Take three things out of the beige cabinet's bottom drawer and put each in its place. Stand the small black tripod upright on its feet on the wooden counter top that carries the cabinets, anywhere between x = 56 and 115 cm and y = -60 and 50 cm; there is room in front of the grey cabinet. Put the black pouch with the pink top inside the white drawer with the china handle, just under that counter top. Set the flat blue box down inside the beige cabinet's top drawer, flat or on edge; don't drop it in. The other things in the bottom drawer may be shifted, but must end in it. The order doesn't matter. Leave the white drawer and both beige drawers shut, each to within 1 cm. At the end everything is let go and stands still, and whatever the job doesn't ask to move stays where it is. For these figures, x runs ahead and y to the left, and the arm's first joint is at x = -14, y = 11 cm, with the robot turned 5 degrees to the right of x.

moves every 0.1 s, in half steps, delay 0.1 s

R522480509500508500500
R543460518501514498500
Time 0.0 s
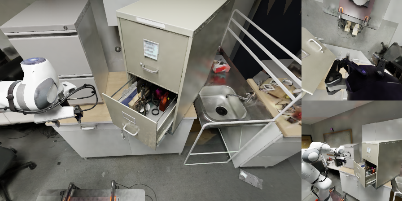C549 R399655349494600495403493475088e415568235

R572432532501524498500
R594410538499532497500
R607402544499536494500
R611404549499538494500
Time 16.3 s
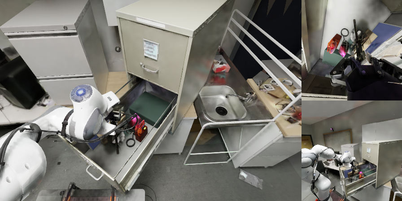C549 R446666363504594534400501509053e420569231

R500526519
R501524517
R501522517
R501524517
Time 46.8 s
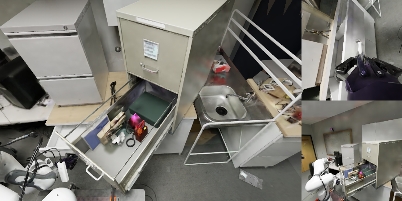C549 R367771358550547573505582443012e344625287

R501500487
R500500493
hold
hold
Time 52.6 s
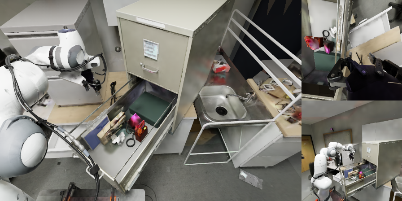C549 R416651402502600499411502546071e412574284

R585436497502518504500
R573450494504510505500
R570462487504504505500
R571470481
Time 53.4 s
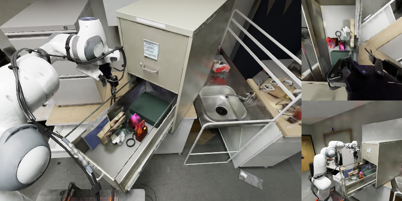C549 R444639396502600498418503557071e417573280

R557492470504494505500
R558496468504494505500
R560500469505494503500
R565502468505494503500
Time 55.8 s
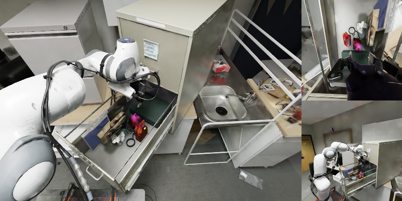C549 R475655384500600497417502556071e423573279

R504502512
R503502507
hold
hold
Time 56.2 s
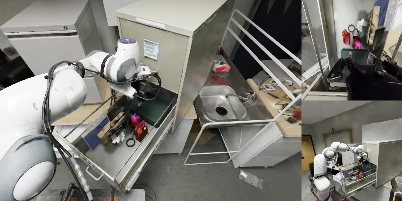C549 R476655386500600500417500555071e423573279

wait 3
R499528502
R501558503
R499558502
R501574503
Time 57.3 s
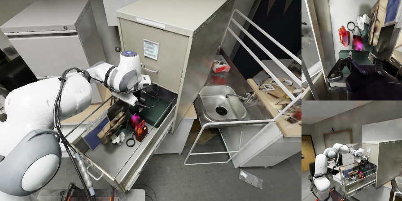C549 R476671387501600500417500555071e424575284

R507586504
R507582504
R507578504
R505576503
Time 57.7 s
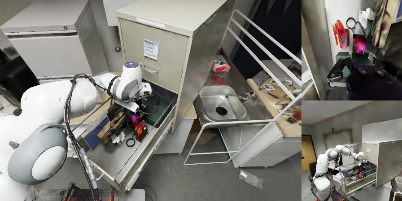C549 R477684388501600500417501555071e424577288

R503574502
R500568500
R498560499
R497548501
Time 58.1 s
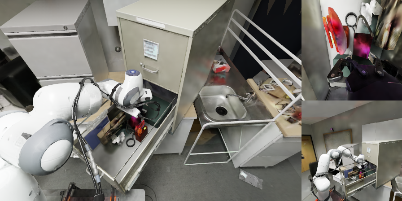C549 R478695388501600499417501555071e425580293

R496540500
R494530501
R494526501
R494520501
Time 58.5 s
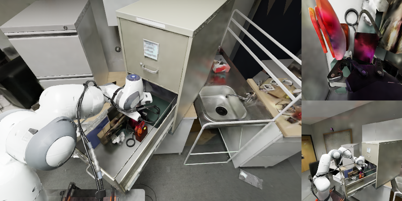C549 R478701388501600499417501555071e425582295

R494520501
R493520503
R493522503
R493516503
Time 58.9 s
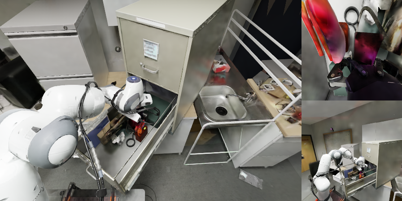C549 R478704388501600499417501555071e426583297

R494512501
R494506501
R494502501
R494502501
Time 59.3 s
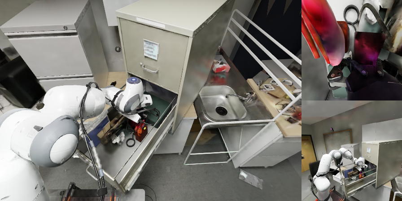C549 R478706388501600499417501555071e426583297

R494502501501498503460
R494502501501500503460
R496500500501500503460
R498500499502500501460
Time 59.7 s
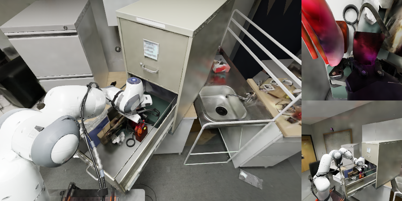C549 R478706388501600500417501555055e426583297

R496502500499500502460
R494504498499500502460
R494504498499500502460
R494502498
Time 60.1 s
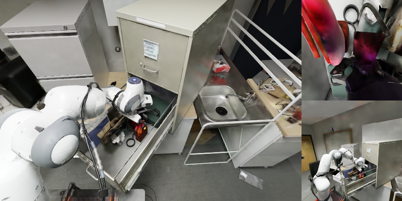C549 R478706388500600500417500555050e426583297

R494502498
R494504498
R494504498
R494504498
R494504498
R494504498
R494504498
R494504498
R494504498
R494504498
R494504498
R496494502
R498484506
R502478511
R507474519
R509464520
R510456521
R509438515
R507420511
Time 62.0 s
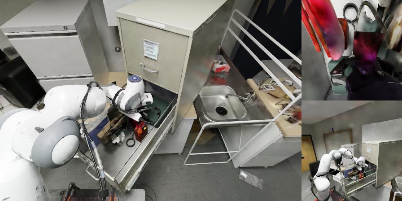C549 R478703390500600501417500555050e427583297

R504406505
R503394499
R503386492499500497490
R503382488502500494490
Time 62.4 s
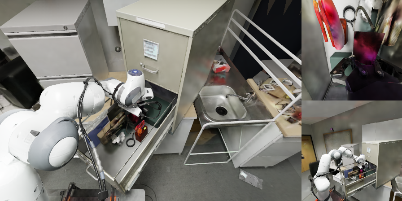C549 R478694393499600502416498555050e426582294

R498366480507502488490
R492352476512502484490
R478338467511504486490
R469332459509504489490
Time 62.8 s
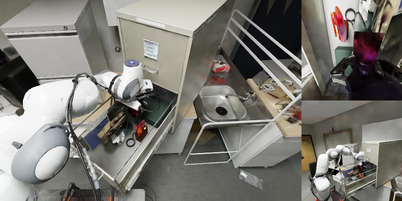C549 R479677394503600509415498553049e425577287

R463330453504506493490
R464334449500506496490
R466336450498506496490
R468336456497506498490
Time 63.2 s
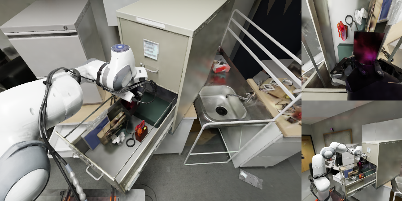C549 R474655391506599514415498552049e422571274

R482380469495508497490
R494424480495508497490
R502464485493508496490
R506484490493508496490
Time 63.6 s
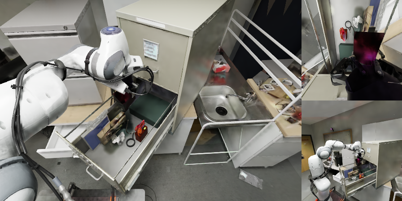C549 R470638387505599515415496552049e421569266

R507488493493508496490
R507486493494508494490
R508486495496506495490
R506486499
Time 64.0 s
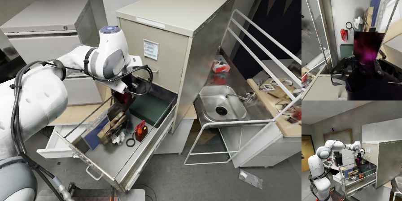C549 R470638386507599513416499554049e421569266

R504492500
R504496500
R504500500
hold
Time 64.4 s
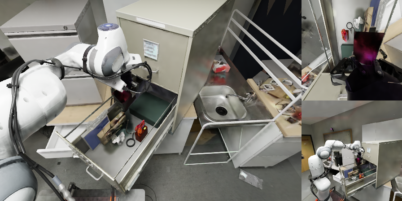C549 R470636386508599512417500555049e421569266

hold
hold
hold
hold
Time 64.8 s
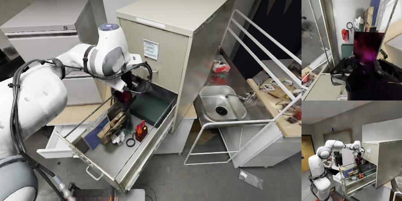C549 R470637386508599512417500556049e421569267

hold
R474500514
R447500531
R440500535
R428502542
R424502545
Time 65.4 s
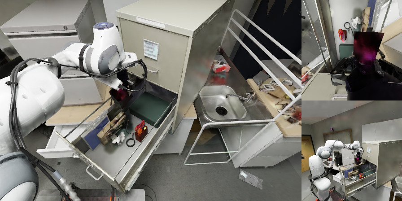C549 R464637389508599512416500555049e420569268

R421502547
R436502538
R435500539
R434500541
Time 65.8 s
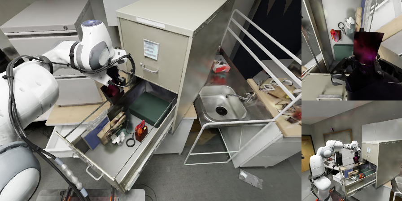C549 R453637396508599513416499554049e418570271

R426500546
R438500539
R434500541
R433500543
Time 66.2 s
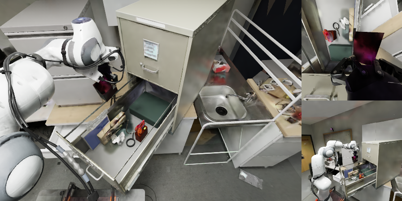C549 R442637402508599513416499554049e417571275

R426500546
R438500539
R435504539
R434504541
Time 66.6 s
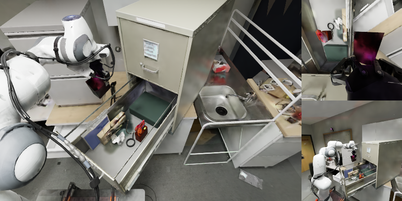C549 R431637408508599513416499554049e415572280

R424506545
R441504536
R436512530
R433520527
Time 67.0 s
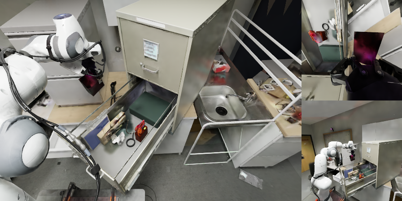C549 R421638413508599513416500554049e412575285

R428526523
R422538515
R422546507
R422552503500500500490
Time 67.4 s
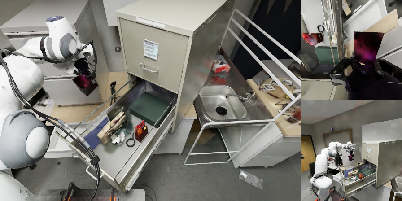C549 R410642416508599511416501555049e409576288

R427560496
R431568489
R434572482
R451560481
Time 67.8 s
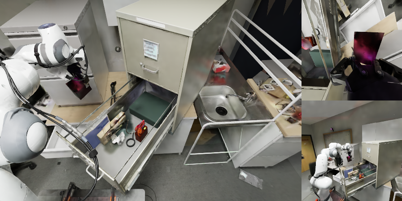C549 R398650415508599510416502554049e407578290

R450558478
R447560476
R440566471
R448556474
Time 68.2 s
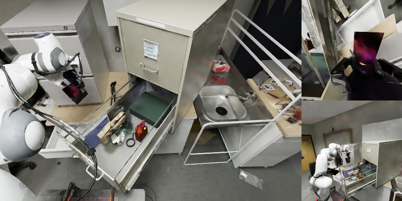C549 R390659413509599510416502554049e405578290

R446558473505498503490
R445560475
R440566471
R449556475
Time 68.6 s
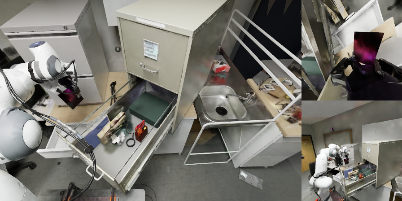C549 R381667410508599510415502553049e403578289

R448560474
R445562475
R439566473
R448556477
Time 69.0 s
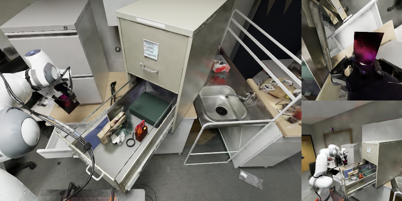C549 R373675408508599510415502553049e401578290

R447558476
R445560475
R441566474
R450556478
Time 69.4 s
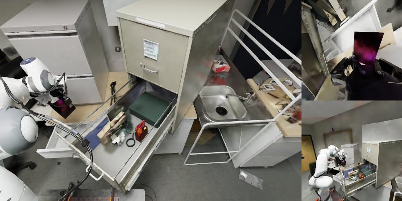C549 R364683405508599510415502553049e398580291

R447560476503500502490
R444560476
R439566473
R448556477
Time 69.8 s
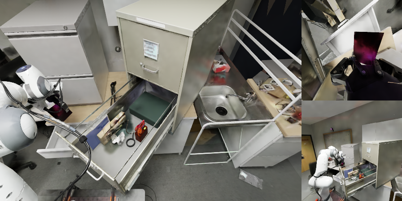C549 R356692402509599510415502553048e394582294

R447558476
R447560476504500505490
R441564474
R450554478
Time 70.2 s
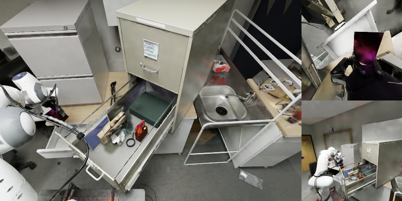C549 R347700399509599511415502552048e391585296

R447558476
R446560477
R440566476
R451554481
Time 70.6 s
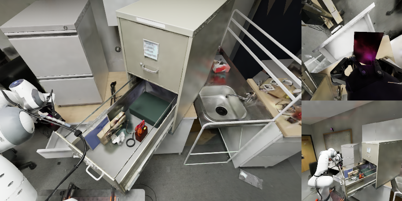C549 R339709396509599511414502552048e386588298

R451562483502500504490
R453566489
R452576491
R461560494
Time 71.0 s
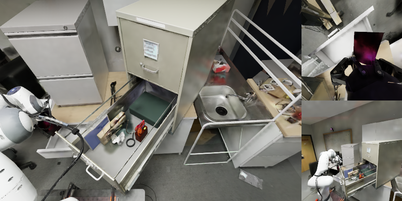C549 R333718393509599511414502551049e382592300

R466566497
R469572500
R469584500
R477566499
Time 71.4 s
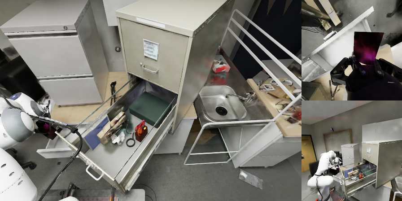C549 R328729391509599511414502551049e378598304

R483572501
R488576504
R491586506
R493572507
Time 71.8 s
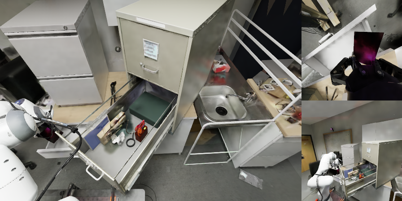C549 R326740390509599510414502551049e375604307

R496578507
R495582508
R495588508
R496570507
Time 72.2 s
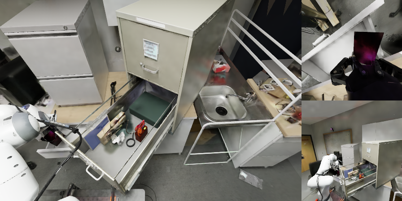C549 R326752390509599510414502551049e372612310

R496568507
R495560508
R495554508
R495546508504502505490
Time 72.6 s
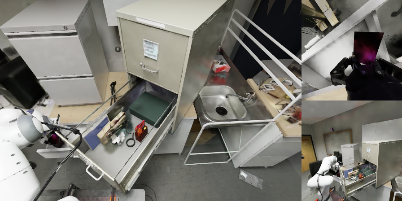C549 R325762390509599510414502551049e370619313

R496540507
R498532506
R498526506
R498522506
